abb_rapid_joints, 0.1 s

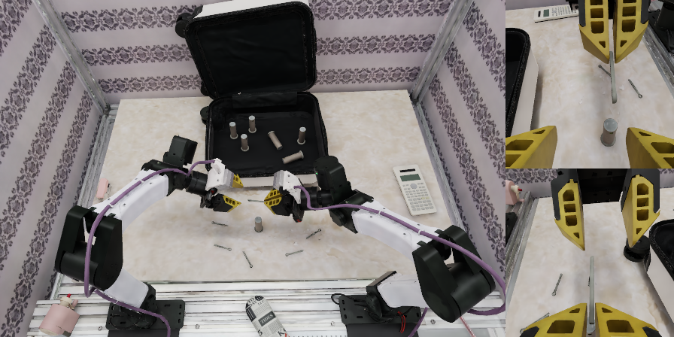R joints 29 75 36 8 -48 -24, 235 -28 172, 13 93 -35, 99 -15 -1, 3. L joints -17 90 59 -31 60 62, 262 52 168, -8 -89 -45, -99 12 -5, 44. Camera -174 -15 977, 54 3 -84, -2 -100 -4
T_ROB_R: MoveAbsJ [28.9,74.7,36.5,7.5,-47.9,-23.5], vmax, fine, tool0;
T_ROB_R: g_MoveTo 3.3;
T_ROB_L: MoveAbsJ [-17.4,89.7,58.7,-30.9,60.3,61.8], vmax, fine, tool0;
T_ROB_L: g_MoveTo 44.4;

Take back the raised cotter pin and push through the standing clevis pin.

T_ROB_R: g_MoveTo 0.0;
T_ROB_L: MoveAbsJ [-18.9,89.9,58.3,-31.0,63.3,59.7], vmax, fine, tool0;
